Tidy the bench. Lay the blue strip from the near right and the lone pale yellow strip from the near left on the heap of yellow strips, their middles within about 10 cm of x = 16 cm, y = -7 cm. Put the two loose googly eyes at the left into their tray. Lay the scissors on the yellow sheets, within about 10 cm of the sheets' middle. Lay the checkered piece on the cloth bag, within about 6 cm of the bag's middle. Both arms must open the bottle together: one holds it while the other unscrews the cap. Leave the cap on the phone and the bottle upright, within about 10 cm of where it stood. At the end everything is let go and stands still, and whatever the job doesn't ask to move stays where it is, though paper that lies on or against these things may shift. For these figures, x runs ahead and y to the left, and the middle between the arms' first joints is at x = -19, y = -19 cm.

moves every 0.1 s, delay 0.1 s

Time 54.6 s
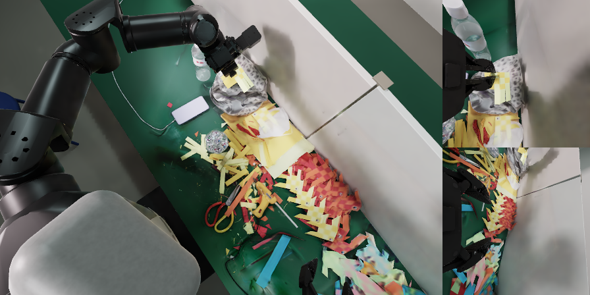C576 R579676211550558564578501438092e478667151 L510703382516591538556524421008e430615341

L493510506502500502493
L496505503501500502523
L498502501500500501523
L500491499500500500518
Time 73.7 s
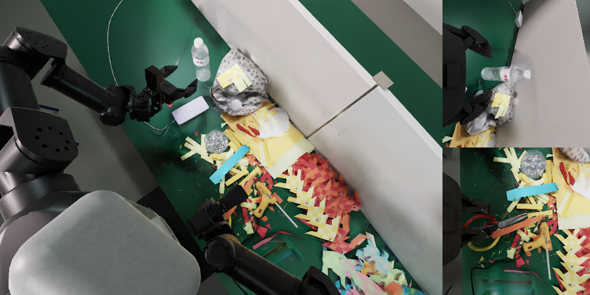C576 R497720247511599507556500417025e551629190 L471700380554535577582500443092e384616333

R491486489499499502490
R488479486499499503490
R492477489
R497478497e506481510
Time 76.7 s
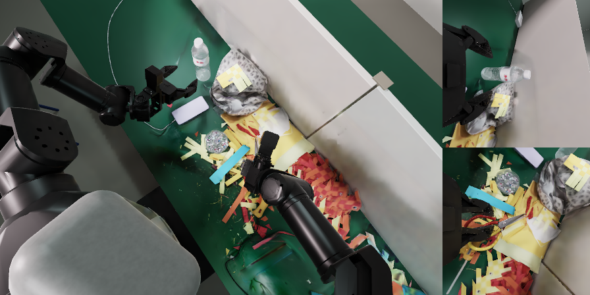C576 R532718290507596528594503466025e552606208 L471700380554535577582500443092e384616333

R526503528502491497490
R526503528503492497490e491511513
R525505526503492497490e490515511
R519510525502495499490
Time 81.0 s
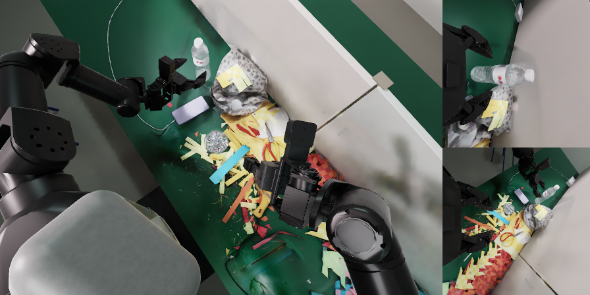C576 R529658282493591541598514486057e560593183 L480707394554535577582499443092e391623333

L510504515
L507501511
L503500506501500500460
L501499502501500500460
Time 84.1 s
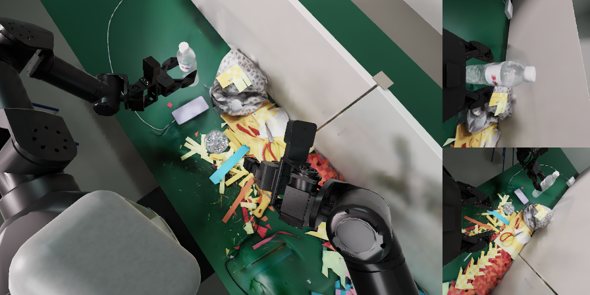C576 R529658282493591541598514486057e560593183 L472695382563533570573506432064e381610333

L498502470502510504490
L504501470503511504490
L510501469503511503490
L513502470503511504490
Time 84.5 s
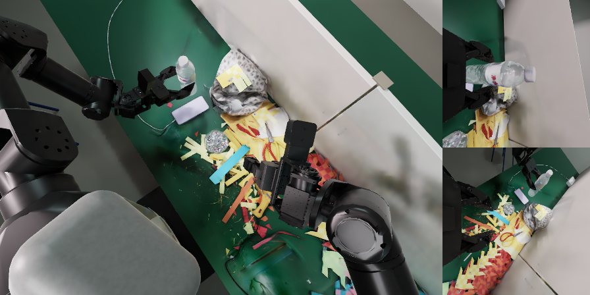C576 R529658282493591541598514486057e560593183 L473694370572533561561512422064e379607332

L516502470503511504490
L518500472503511503490
L520499472503510502490
L521499472503509502490
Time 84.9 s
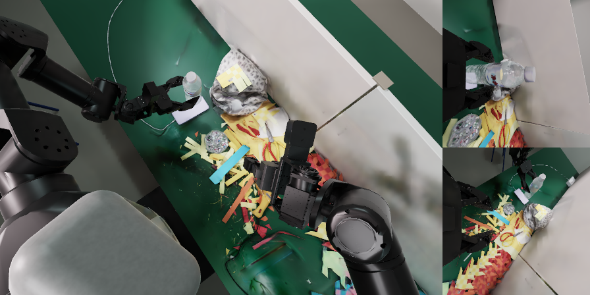C576 R529658282493591541598514486057e560593183 L480695358579534551547519414064e379607332

L522499472502509502490
L522498472502510502490
L522498472503510502490
L522498472503509502490
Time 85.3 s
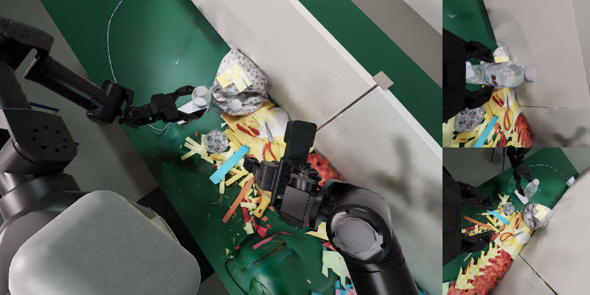C576 R529658282493591541598514486057e560593183 L488696346584536541534525409064e381608333

L523498471502510502490
L523498471502510502490
L523498473503509502490
L523498472502509501490
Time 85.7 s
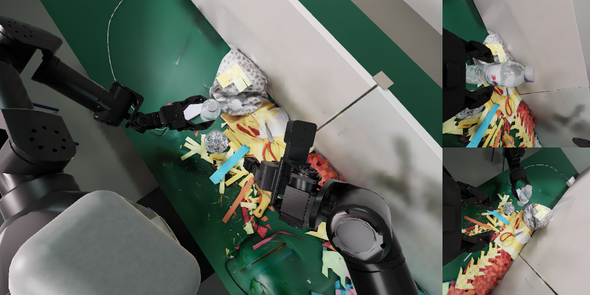C576 R529658282493591541598514486057e560593183 L496696335587538530520530407064e383610333

L524498472502509501490
L524499473502508502490
L526498473502508501490e506517499
L527497474502507501490e507519498
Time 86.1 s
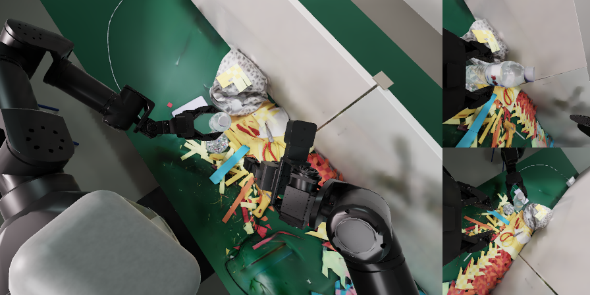C576 R529658282493591541598514486057e560593183 L506696324589540521507533406064e386615334

L525499475501506501490
L527498474501507501490
L526499475502507501490
L527497475502507500490
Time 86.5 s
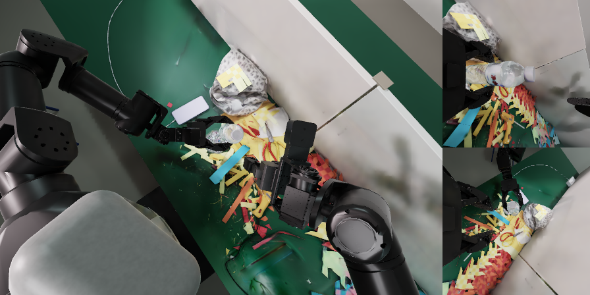C576 R529658282493591541598514486057e560593183 L516697314590542513497536407064e390622334

L516497484501504500490
L514497486501504500490
L515500485501504501490
L517499485501504501490
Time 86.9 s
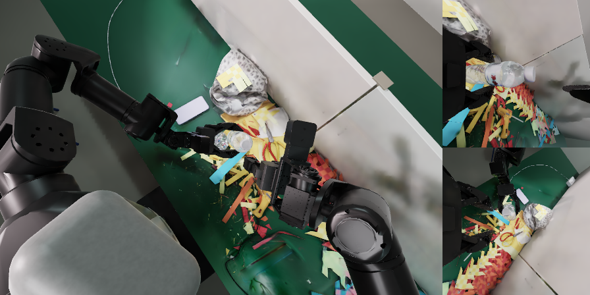C576 R529658282493591541598514486057e560593183 L522696307590543508490538408064e395626334

L510499491
L508498493500502500490
L508500492500503500490
L509499492
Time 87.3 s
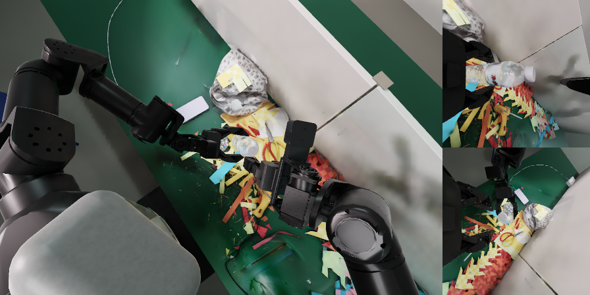C576 R529658282493591541598514486057e560593183 L527696303590544505486539409064e399629334

L506500495501501501490
L505500495
L505499495500501500490e501506497
L504499495e500506497
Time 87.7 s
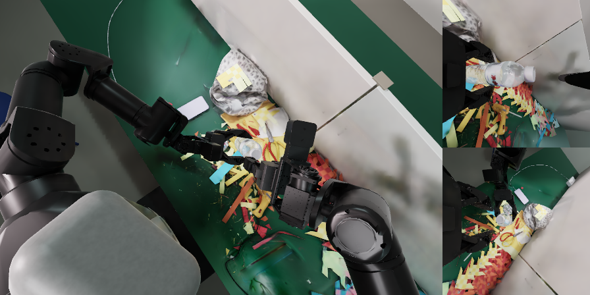C576 R529658282493591541598514486057e560593183 L529696301589545503484539410064e401631333

L504500496500501500490
L504500495
L503500497500501500490
L502500499
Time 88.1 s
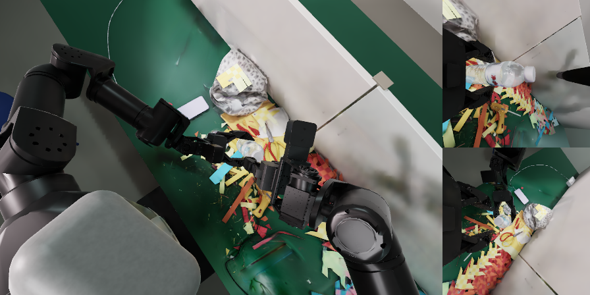C576 R529658282493591541598514486057e560593183 L530696299589545502483539410064e402632333

hold
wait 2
R501509504
R501517508
R498515506
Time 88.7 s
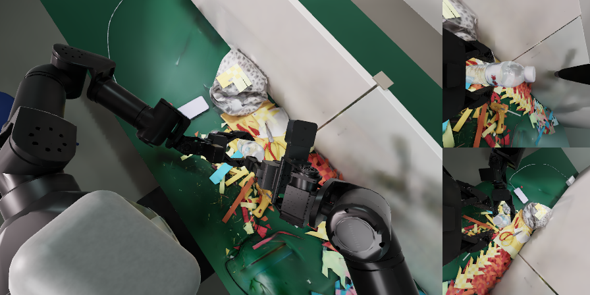C576 R530660284494591542598513486057e560593184 L531696299589545502482539410064e402632333

R497513505
R498512506
R497513505
R497510503
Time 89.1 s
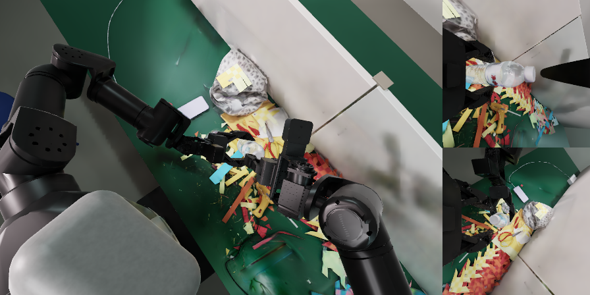C576 R530664286494591542598513486057e560596186 L531696299589545502482539410064e402632333

R497508503
R497507503
R497507503
R497507503
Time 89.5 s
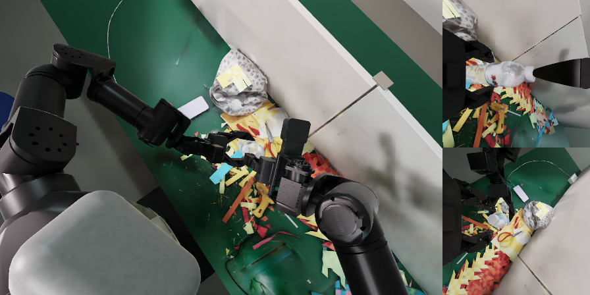C576 R530667287494591542598513486057e560598187 L531696299589545502482539410064e402632333

R497507503
R497507502
R497505501500499501460
R497503501500499501460
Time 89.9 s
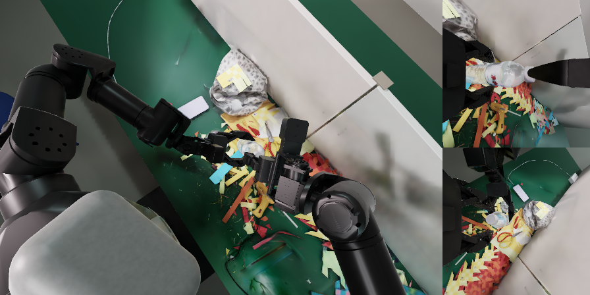C576 R530669288493591542598513486052e560598188 L531696299589545502482539410064e402632333

R497502500500500501460
R499502500500500500467
R499502500500500500467
R499502500500500500467
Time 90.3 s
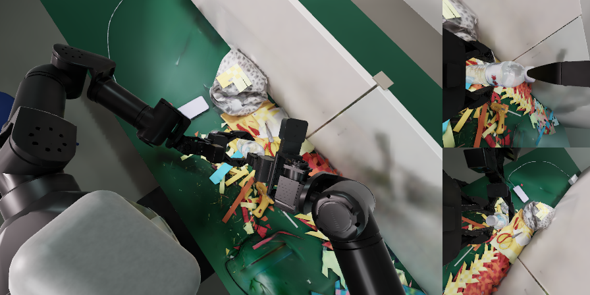C576 R529669288493591542598514487033e560599188 L531696299589545502482539410064e402633333

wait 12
R500501500501479490490
R500501500503457480490 L500500500
R501499500504451477490
R501498500504449476490 L502499500
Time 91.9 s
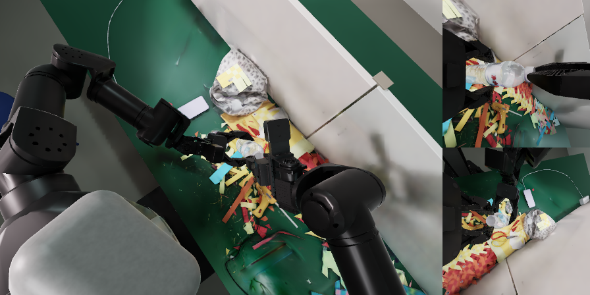C576 R529670288492590542597498523033e559597191 L530697299589546502482539410064e402632333

R502498500505448474490 L502499499
R501498497503459479490e501473490 L501499497
R501498494503453477490e500471486 L500500495
R501500495503450475490 L500501495
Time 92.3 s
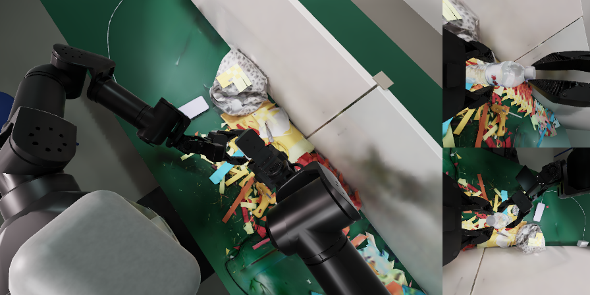C576 R529669289491590543565473571033e559590189 L531697301589545503483540410064e402632333

R502501495504448474490 L499503496
R503502495503450475490 L499503495
R506503496503452476490 L499503494
R507503498503453477490e499494501 L500501495
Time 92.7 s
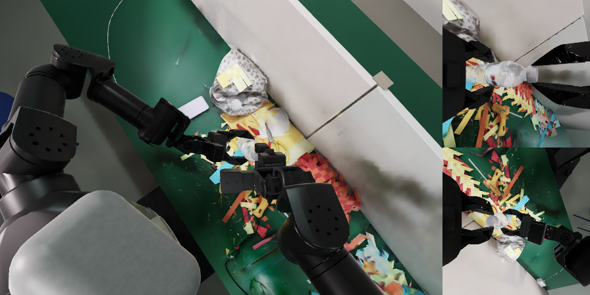C576 R528669288491590543486456589033e559580184 L530698301589545503483540410064e402633333

R507502499503453477490e498496506 L501501496
R506502501504453477490 L500501498
R506501501505453477490 L500501498
R506500501504453477490 L501500498
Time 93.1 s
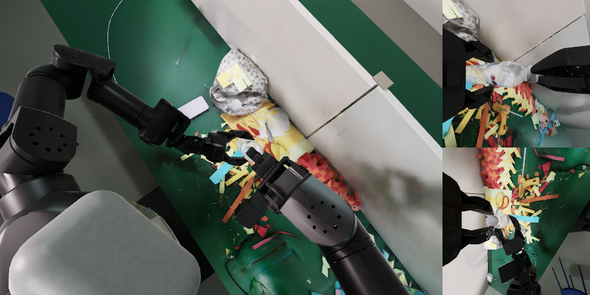C576 R528670288491590542418469548033e557576187 L530698300589545503483540410064e402633333

R505499502504453476490 L501500498
R504498502505452476490e496496511
R503498502505452476490e499500505 L501500499
R500498503505452477490 L498505501
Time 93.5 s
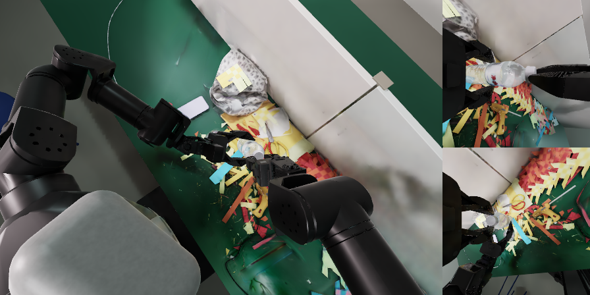C576 R530670288492591541402501478033e555572193 L531698300590544502483539410064e402633332

R499498502504455479490 L498505501
R499498501502471486490 L499503498
R499495498501490495490 L499502498
R499491497 L498503498
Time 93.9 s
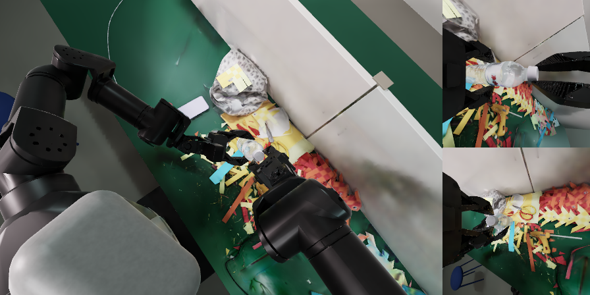C576 R530669288492591541429524434033e554570192 L531698300590544502483540410064e402633332

R499490497 L498504500
R499493499 L497506502
R499493500 L497507503
R499492500 L497506503
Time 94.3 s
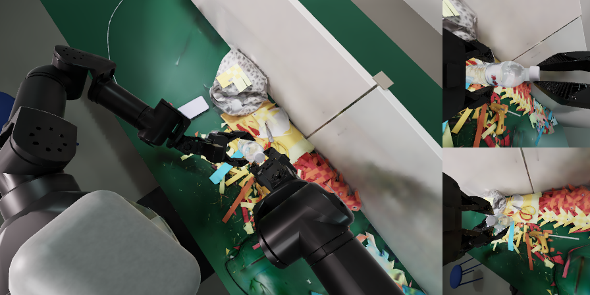C576 R530668286492591541429524433033e554568191 L531698299590544501482539410064e402633332

R500491500 L498503502
R501491499 L499502501
R501491499 L499502501
R501492500
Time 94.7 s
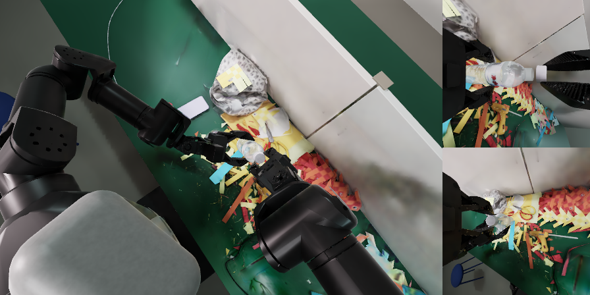C576 R530666286492591541429524433033e554567190 L531698300590544502482539410064e402633332

R501494501
R500496501
R500497501
R501496502
R501497501
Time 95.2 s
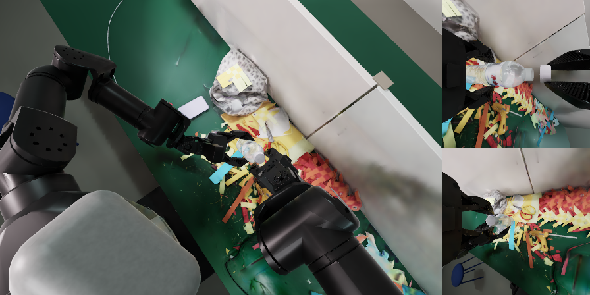C576 R530665285492591541429524433033e554567189 L531699300589545502482539410064e402633332

hold
hold
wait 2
R497504499 L495499505500499499490
R494508497498500500490 L490498510499498499490
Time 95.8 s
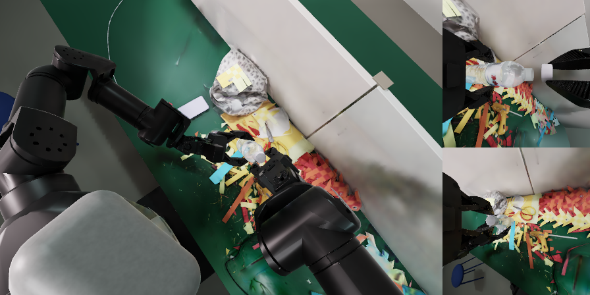C576 R530664286492591541429524434033e554567189 L530699300590544502483539410064e401633332

R488517492495500500490 L482499517499495499490
R484524490494499499490 L478497521498493498490
R481528488493499499490 L474498522498493499490
R480531486492499499490 L474498523498493499490
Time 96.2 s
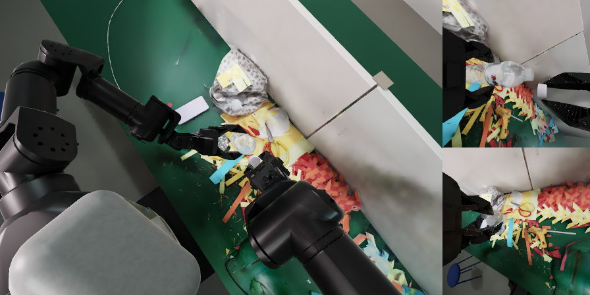C576 R526670283494593536429521432033e553568194 L523698308590542508491538408064e395628333

R480531487492498499490 L475497523498494498490
R481530487492499499490 L475498523498494499490
R481530487492499499490 L474499525498493499490
R480530487492499499490 L474499524498493499490
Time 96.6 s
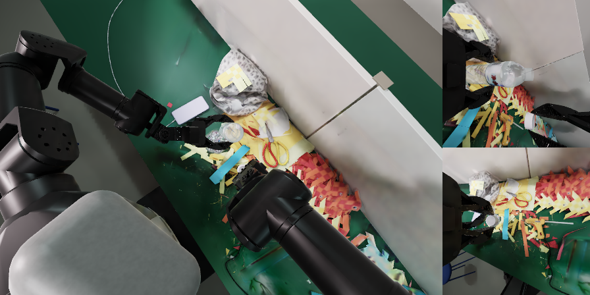C576 R518682278495596526431515430033e551572204 L513696317590540515500535406064e388621333

R480530487492499498490e495525525 L473500524498493499490
R480530487492499499490e496529523 L474499524498493499490
R476530489493499500490 L475501525498492499490
R479529488493499499490 L476501527497491498490
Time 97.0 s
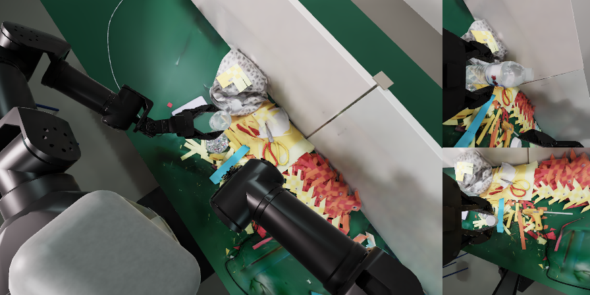C576 R511693273497599516432510428033e549580214 L503695327590538523511532406064e383614333

R480530486492498499490 L477502527497491498490
R481530486492499499490e490534520 L478503528498490498490
R480530487493499499490e491540516 L478502527497490498490
R475530488494499501490 L478502527497491498490
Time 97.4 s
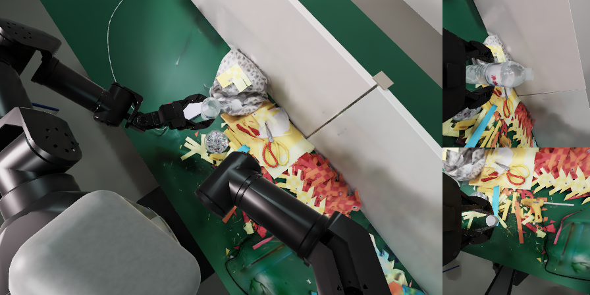C576 R504705268500600505433504426033e544590222 L494694339587535534526527407064e381610333

R477530488495499501490 L478502528498491498490
R481530487497500500490 L478503528497491499490
R482531487e495545499 L478502527497491499490
R478531487e494547496 L479501527498490498490
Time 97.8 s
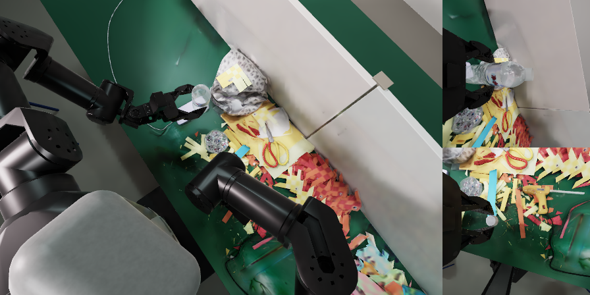C576 R497716264501600501434501425033e541603226 L486695350583535544539522410064e380608332

R479530489 L478502527497490498490
R482529489 L479502527497491498490
R487525492 L480501529497490497490
R490522493 L482501529497489497490
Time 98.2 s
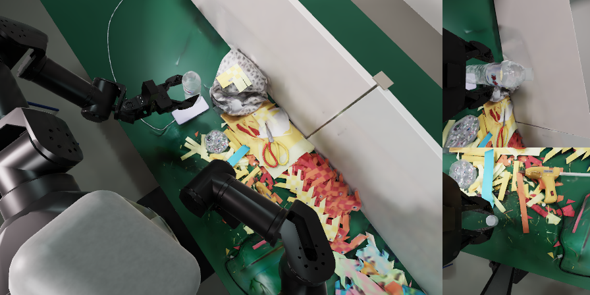C576 R491728260500600501433501426033e539617224 L477695362577533554552516416064e379607332

R493514497 L484501529496488497490
R496509497 L485501530496487497490
R498505499499500500523 L491501529497489497490
R498502499499500500523 L497501529497490496490
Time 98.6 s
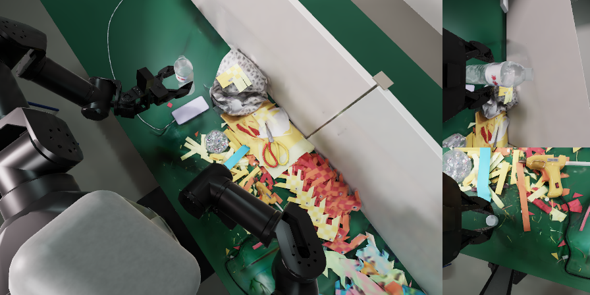C576 R490732259500600500433500426034e537623223 L470696375567534566567510426064e379608332

R496501500500500501521 L510502528498492496490
R497501500500499500509 L519504527498493497490
R497495499 L523504526498494497490
R497489499 L523504527499494498490
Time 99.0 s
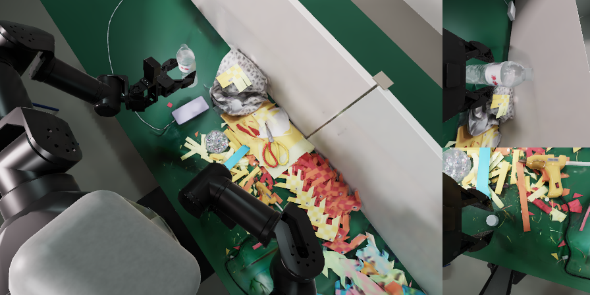C576 R489732259500600500433500425055e537624223 L473698386560534572576504435064e382613332

R502477498 L523505526499494498490e507525496
R509468497 L524504526499495497490e508526495
R507478500 L512502517499496498490
R510480496e512477496 L507503511500497499490
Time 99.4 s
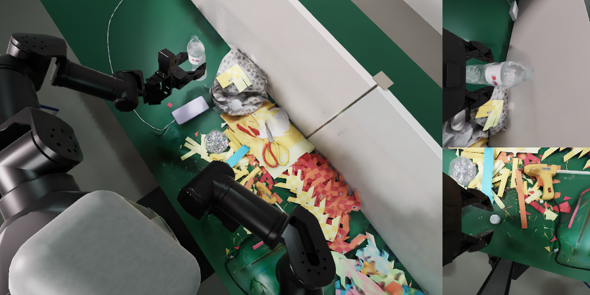C576 R490724258500600499434500425055e540620222 L481700396556534576580501440064e385621331

R515475489e518470492 L507508509499498499490
R522474490 L508510508
R520475489 L505509505
R521474487 L502510502
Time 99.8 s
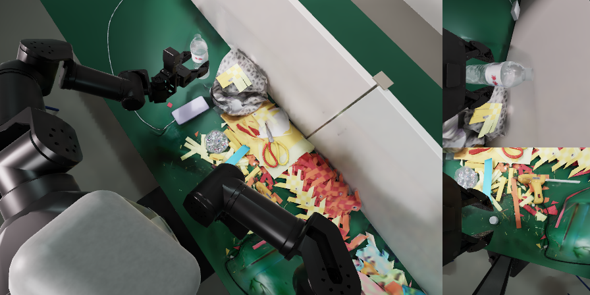C576 R495714254500600499434499425055e545610218 L483704399554535577582500442064e388626331

R522473487e517467482 L501511500
R521473487e515463481 L501509499
R524473486 L501506499
R522475486 L501504499
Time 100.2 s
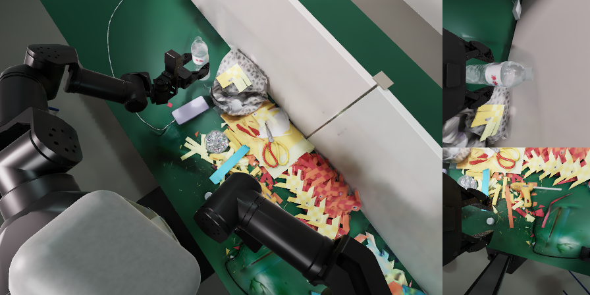C576 R503703248500600499434499425055e552599211 L483707400554535577582500442064e389629330

R513485493 L501503499
R511487495e504474489 L501502499
R512486492e503470487
R517485493
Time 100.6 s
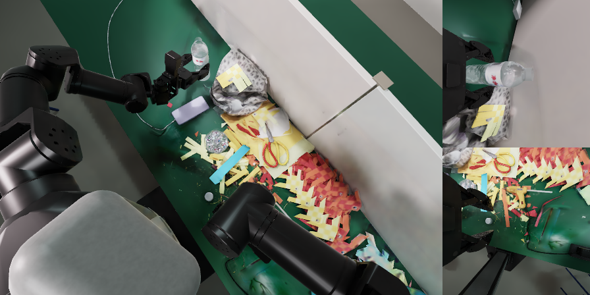C576 R508696244499600499434499425055e555591205 L483708400554534577582500442064e389630330

R511488494
R508491495
R507493497e500483493
R506494498e499481495
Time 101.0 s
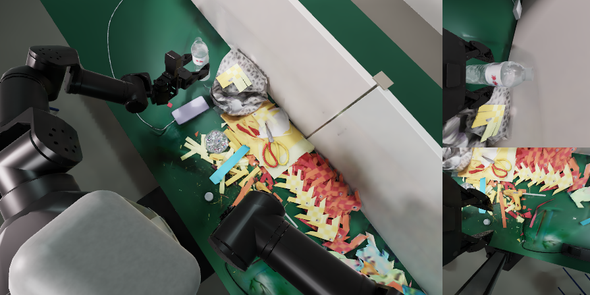C576 R512692241500600500434499425055e556585200 L483708400554534577582500443064e389630330

R507495498
R505496497
R504496497
R504496498
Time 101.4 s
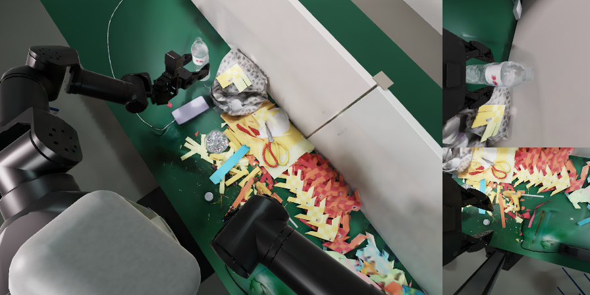C576 R514690240500600500434500425055e556581198 L483708400554534577582500443064e389630330

R504496499e499488495
R504497499e498488497
R504499499
hold
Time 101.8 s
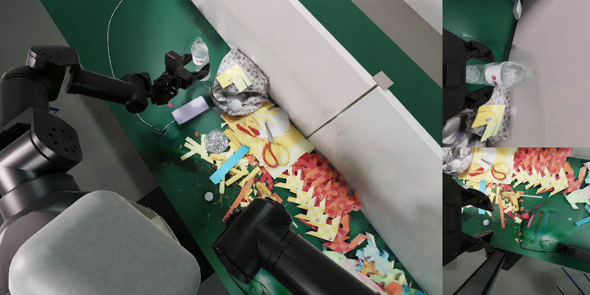C576 R515689240500600500433500425055e555578197 L483708400554534577582500442064e389630330

hold
hold
L500500500500499500530
L500500500500499500530
